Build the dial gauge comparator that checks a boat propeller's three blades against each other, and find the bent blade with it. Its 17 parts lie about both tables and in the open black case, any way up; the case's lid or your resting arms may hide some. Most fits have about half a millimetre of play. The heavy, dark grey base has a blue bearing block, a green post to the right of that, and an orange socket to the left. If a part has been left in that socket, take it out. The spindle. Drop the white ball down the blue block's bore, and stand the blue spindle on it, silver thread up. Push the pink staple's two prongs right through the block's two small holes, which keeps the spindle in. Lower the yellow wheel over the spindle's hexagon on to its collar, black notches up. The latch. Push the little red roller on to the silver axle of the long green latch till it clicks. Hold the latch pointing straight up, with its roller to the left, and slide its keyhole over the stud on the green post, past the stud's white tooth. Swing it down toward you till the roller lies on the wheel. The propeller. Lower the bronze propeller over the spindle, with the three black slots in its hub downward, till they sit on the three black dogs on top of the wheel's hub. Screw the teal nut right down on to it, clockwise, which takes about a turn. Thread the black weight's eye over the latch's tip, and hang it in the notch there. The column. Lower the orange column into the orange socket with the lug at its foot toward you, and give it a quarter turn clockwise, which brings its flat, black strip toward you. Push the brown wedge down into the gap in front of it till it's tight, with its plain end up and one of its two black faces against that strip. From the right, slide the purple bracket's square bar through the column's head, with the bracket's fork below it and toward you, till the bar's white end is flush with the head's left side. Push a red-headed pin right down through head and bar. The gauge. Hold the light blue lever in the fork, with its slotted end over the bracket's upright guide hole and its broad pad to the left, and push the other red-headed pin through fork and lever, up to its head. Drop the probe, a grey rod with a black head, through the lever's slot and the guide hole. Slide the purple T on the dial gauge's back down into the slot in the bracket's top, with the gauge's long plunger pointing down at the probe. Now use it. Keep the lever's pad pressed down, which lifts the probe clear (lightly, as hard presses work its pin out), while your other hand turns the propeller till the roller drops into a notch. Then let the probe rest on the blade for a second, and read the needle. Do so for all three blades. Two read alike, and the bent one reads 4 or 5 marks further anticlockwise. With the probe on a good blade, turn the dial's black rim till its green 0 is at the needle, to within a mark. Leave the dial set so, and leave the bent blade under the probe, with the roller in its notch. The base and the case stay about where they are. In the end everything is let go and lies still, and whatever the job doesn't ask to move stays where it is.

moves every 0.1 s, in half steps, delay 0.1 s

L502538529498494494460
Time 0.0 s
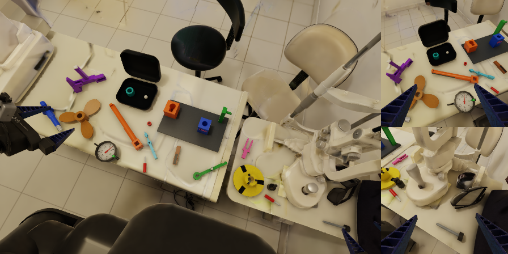C572 R628664225485561578598500519104e589583144 L405632301550558565577504437103e373592192

L502578558497488488460
L517596564494492487460
L525596564493494490469
L537592564491498492481
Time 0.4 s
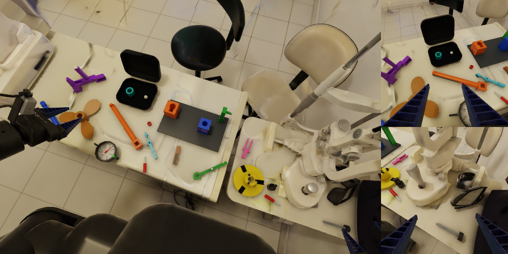C572 R628664225485561578598500519104e589583144 L406646311549556566581498442054e369595201

L545590562490500495493
L553586562491502498500
L557582560490504501500
L565576558491508505500
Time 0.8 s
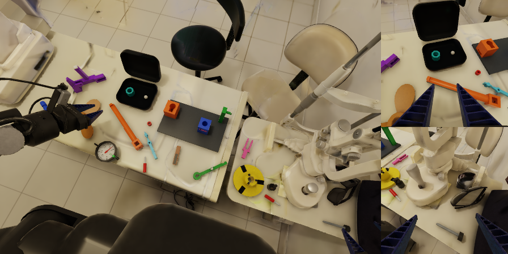C572 R628664225485561578598500519104e589583144 L416665324551559563581492442041e365596222

L568572561492510509500e517500630
L571566558495510510500e528506625
L573556558497512511500
L562544549498512513500
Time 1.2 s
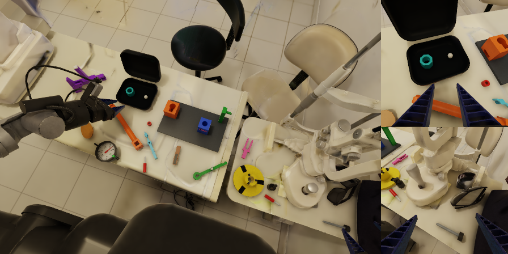C572 R628664225485561578598500519104e589583144 L430679336551565556578493438041e368597247

L554532543499508511500
L541520534500506508500
L534516525500506506500
L525512522500504506500
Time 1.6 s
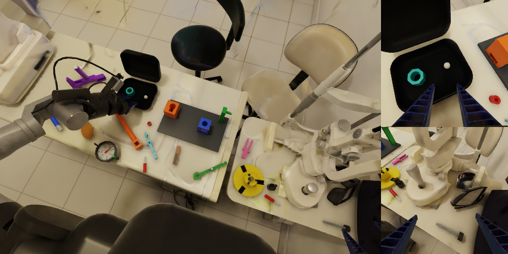C572 R628664225485561578598500519104e589583144 L440686344549570552574498433041e374606257

L522510517500504506500
L514504511
L506500505
hold
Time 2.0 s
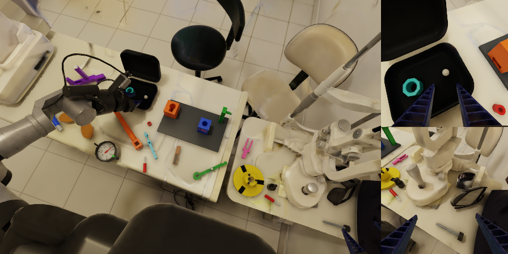C572 R628664225485561578598500519104e589583144 L443687346548571551573500431041e378610261

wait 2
L512520511
L523538520499498498500
L525538520
L518528520
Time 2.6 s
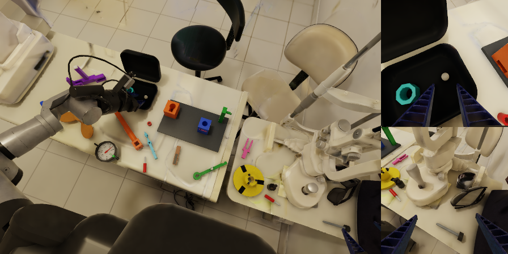C572 R628664225485561578598500519104e589583144 L446692349548571551573499432041e380614262

L514520519
L513518515
L507510508500500500460
L502504501500500500460
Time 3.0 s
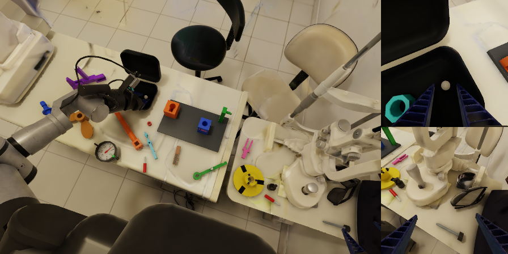C572 R628664225485561578598500519104e589583144 L449696352548571551573499432034e384619264

L500500500500500500473
L500500500500500500486
L500500500500500500486
L502500499500500500486
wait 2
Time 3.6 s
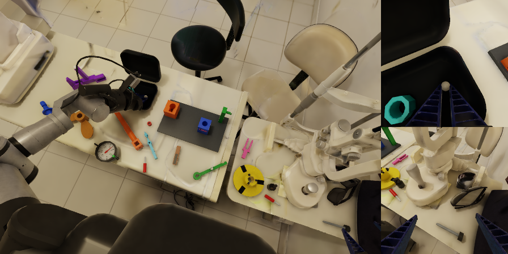C572 R628664225485561578598500519104e589583144 L449697352548571552574499432015e384619265

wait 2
L502466499
L505432496
L528418488502510501490
L554432470502518501490
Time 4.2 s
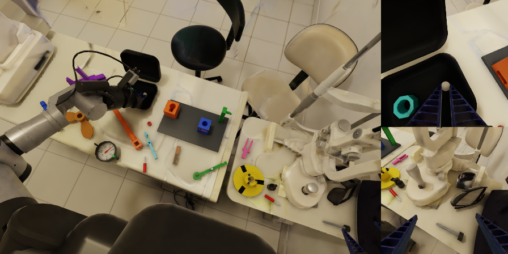C572 R628664225485561578598500519104e589583144 L450688351548571551573499432015e383615265

L577440457502522499490
L585446450502524499490
L593452448499526498490e514508513
L593458448500526500490e521516515
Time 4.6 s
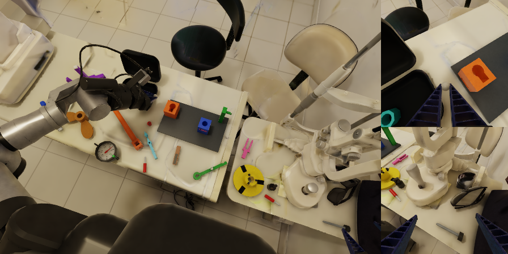C572 R628664225485561578598500519104e589583144 L465677342556571543561499421015e383611267

L597460447501526498490
L596462445501528498490
L596472443502528499490
L598474442502528499490
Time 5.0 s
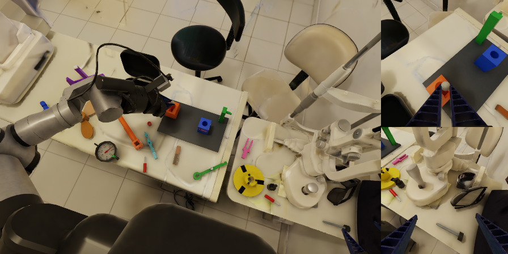C572 R628664225485561578598500519104e589583144 L485670331563571531545499411015e389615272

L600480442499528498490
L600482442499528498490e562534528
L587494450500524500490e561536522
L576500459502520499490
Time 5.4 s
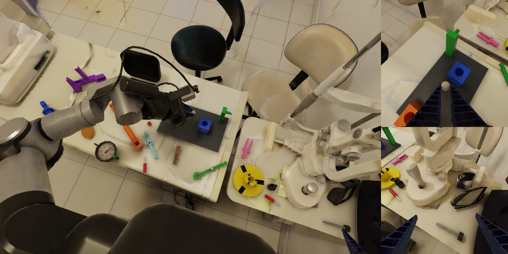C572 R628664225485561578598500519104e589583144 L505667318568571518527499404015e399619277

L549514473502514499490
L528522483500508500490
L509528495
L504530499
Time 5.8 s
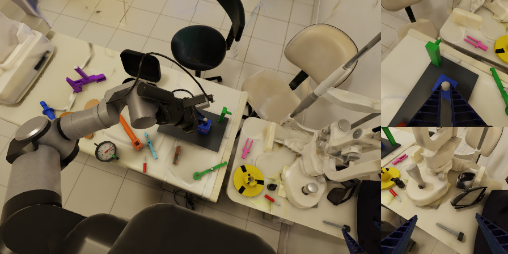C572 R628664225485561578598500519104e589583144 L514670313570571512518499402015e406624279

L500534500
L500532500
L498518501
L498508501
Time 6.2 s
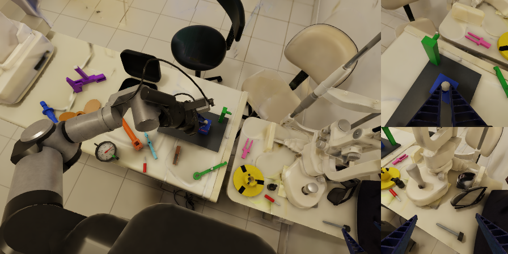C572 R628664225485561578598500519104e589583144 L514675313570571512518499402015e407626278

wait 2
L499502502
L497502505501500498490
L499510502
L497518503
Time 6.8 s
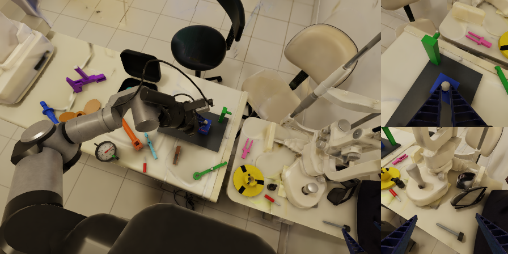C572 R628664225485561578598500519104e589583144 L514676313570570513518500402015e407626278

L498514501
L498506501
hold
hold
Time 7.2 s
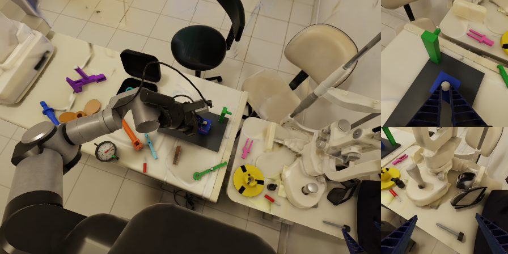C572 R628664225485561578598500519104e589583144 L514678314570570513518500402015e407627277

L500500500500500500514
L500500500500500500513
L500500500500500500511
hold
hold
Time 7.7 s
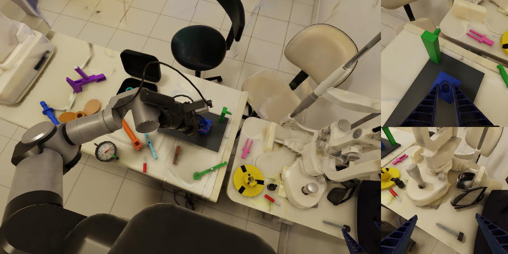C572 R628664225485561578598500519104e589583144 L514678314570570513518500402027e406627277

hold
hold
L472474496
L445446491498498501500
L421432500497484503500
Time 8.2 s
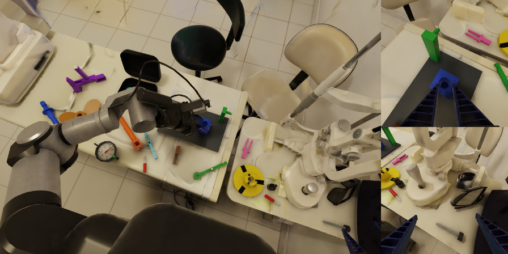C572 R628664225485561578598500519104e589583144 L510675313570570512518499402027e403625276

L411434503495472504500
L403438503495468504507
L401440504493466504507e430450460
L397450503491462505500e434450453
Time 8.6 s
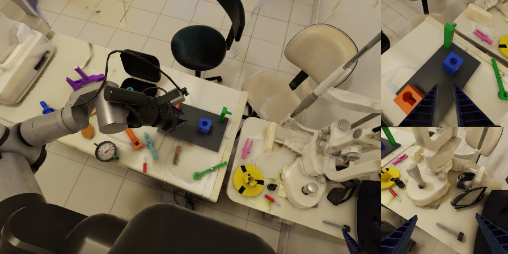C572 R628664225485561578598500519104e589583144 L492662314565572523538495408031e388614271

L393458506493460504500
L387470506491460505500
L387474506491460505500
L409484503493468504500
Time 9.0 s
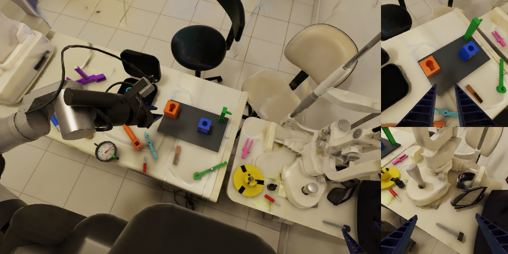C572 R628664225485561578598500519104e589583144 L469653315555576536563490423033e376601261

L432492501495476504500
L440494501495478504500e483496463
L440494503495478504500e486508465
L420496504492470502500
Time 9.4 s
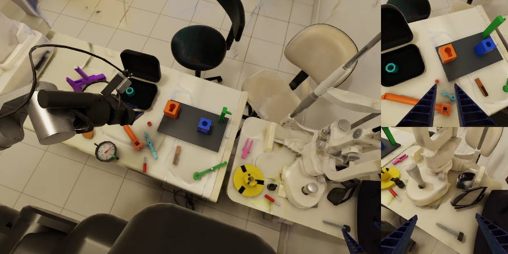C572 R628664225485561578598500519104e589583144 L455651316545579542577489437033e370595251

L393496506490460503500
L383502505488456503500
L381504507489456505500
L383510507491456505500
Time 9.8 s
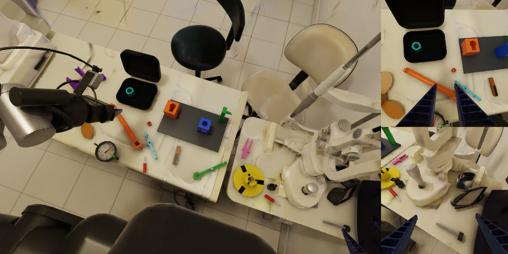C572 R628664225485561578598500519104e589583144 L434651317531583547591488461033e367599241

L383512507491456505500
L383520505488456503500
L383524507491456505500
L383530507491456505500
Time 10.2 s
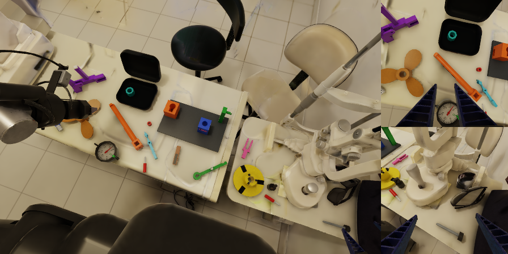C572 R628664225485561578598500519104e589583144 L410654318514587548599489492033e366602234

L387534504488458503500
L387538504488458503500
L388544503489458505500
L392550502489460505500
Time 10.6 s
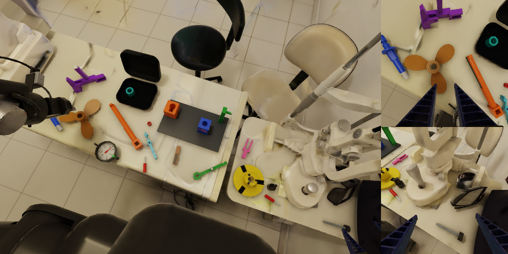C572 R628664225485561578598500519104e589583144 L387662320497590543597492523033e366602232

L397554503491462505500
L406558506492464502500e501492518
L416560506492468502500e503494526
L432552503493474504500
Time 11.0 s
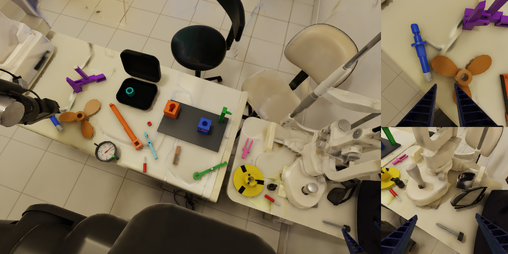C572 R628664225485561578598500519104e589583144 L367673320485592535588497548033e366602234

L444542502495480504500
L460530505498486501500
L468524503498488501500
L476520503498490501500
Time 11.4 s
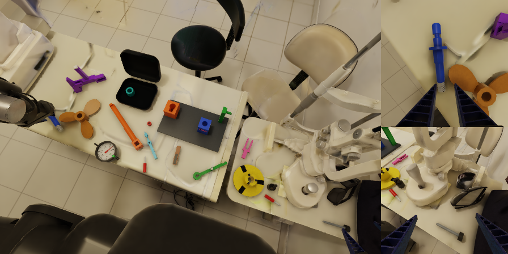C572 R628664225485561578598500519104e589583144 L356682320479593529581500559033e367603238

L478518502498490501500
L488508503
L497502503
hold
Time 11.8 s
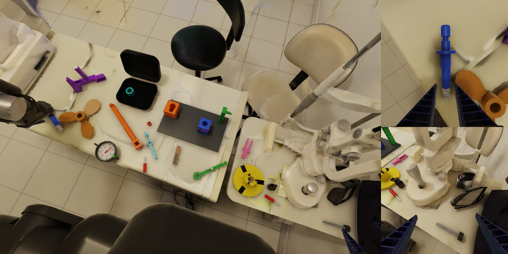C572 R628664225485561578598500519104e589583144 L353684321477594527577501563033e368604240

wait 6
L495524506502502501500
L492548509
L493550506
L493536510
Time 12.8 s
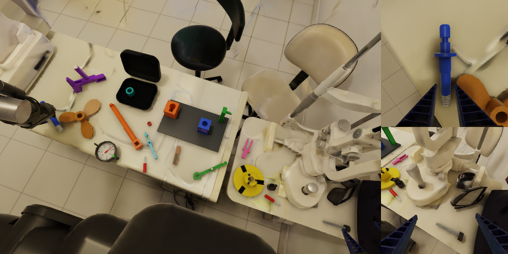C572 R628664225485561578598500519104e589583144 L352690322477593528578500563033e368607241

L493528510
L494526508
L497514505502500499467
L499504502502500499467
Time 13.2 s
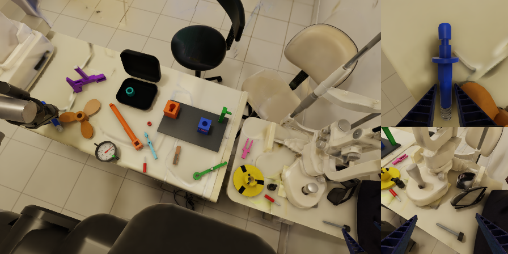C572 R628664225485561578598500519104e589583144 L351696324477593529578500563027e370611243

L499500498500500500480
L499500498500500500480
L499500498500500500480
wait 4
L502470499
L504438499
